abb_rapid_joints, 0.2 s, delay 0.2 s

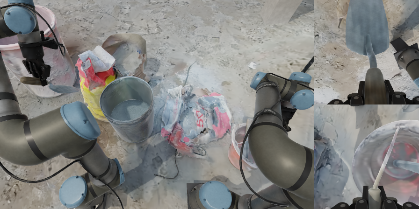R joints -116 -98 -100 -96 80 -120, 295 -632 381, -43 4 -90, 90 11 -43, 17. L joints -59 -97 -68 -126 107 53, 399 461 613, -42 6 -90, -40 -91 13, 30. Camera -97 -43 1245, 54 0 -84, 3 -100 1
T_ROB_R: MoveAbsJ [-115.6,-98.2,-100.0,-96.2,79.6,-119.8], vmax, fine, tool0;
T_ROB_R: g_MoveTo 16.6;
T_ROB_L: MoveAbsJ [-59.5,-96.6,-68.4,-125.6,107.2,52.8], vmax, fine, tool0;
T_ROB_L: g_MoveTo 29.9;

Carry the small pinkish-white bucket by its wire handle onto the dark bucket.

T_ROB_R: MoveAbsJ [-114.3,-95.3,-88.7,-111.7,84.9,-107.8], vmax, fine, tool0;
T_ROB_R: g_MoveTo 0.0;
T_ROB_L: g_MoveTo 0.1;
